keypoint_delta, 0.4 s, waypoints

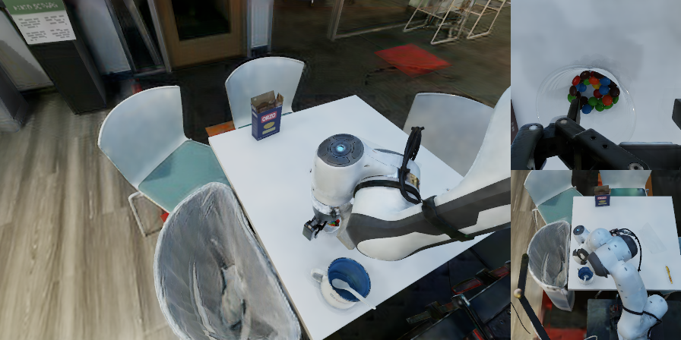R 203 611 334, 19 97 14, -73 23 -64, 88. Camera 672, 1 76 65, 100 -2 0

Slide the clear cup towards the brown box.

R500502500499500505492500499
